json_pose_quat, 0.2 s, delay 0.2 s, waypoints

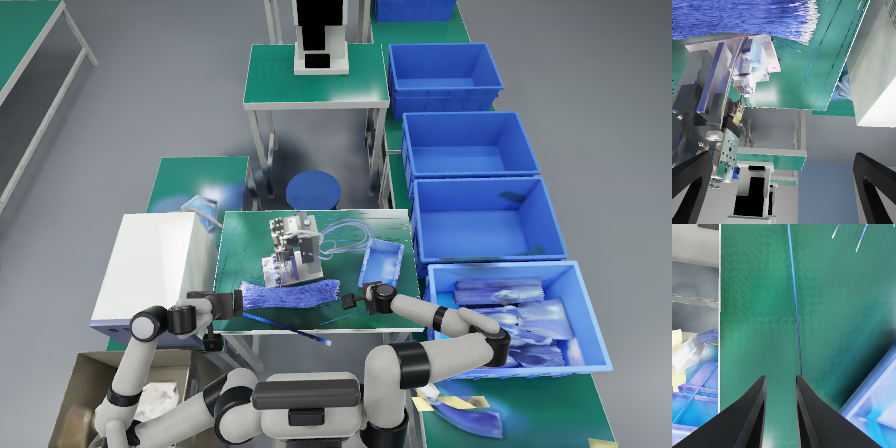R 336 -185 70, 1 -1 -100, 99 15 1, 18. L 275 243 335, 55 -4 -83, 1 100 -4, 89. Camera -90 -46 1288, 53 -2 -85, -3 -100 0
{"right": {"position": [0.336, -0.185, 0.070], "rotation": [0.005, 0.650, 0.760, -0.001], "gripper": 0.018}, "left": {"position": [0.275, 0.243, 0.335], "rotation": [0.290, -0.004, 0.957, -0.022], "gripper": 0.089}}

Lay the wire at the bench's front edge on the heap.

{"right": {"position": [0.344, -0.182, 0.047], "rotation": [0.000, 0.627, 0.779, -0.003], "gripper": 0.020}}
